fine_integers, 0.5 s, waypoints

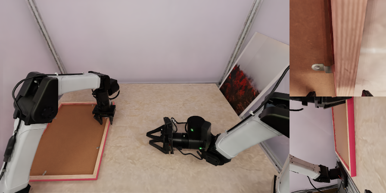R 217 -20 103, 20 96 -20, -5 -20 -98, 50. L 366 208 24, -16 2 -99, 1 -100 -2, 45. Camera -86 3 579, 77 0 -64, 0 -100 0
21672,-2017,10256,-17696,1890,-1491,4983,36559,20770,2437,-31087,-191,2521,4540

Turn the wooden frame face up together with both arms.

21694,-2022,10278,-17689,1883,-1495,4971,36884,20442,2237,-31264,-323,2134,1853
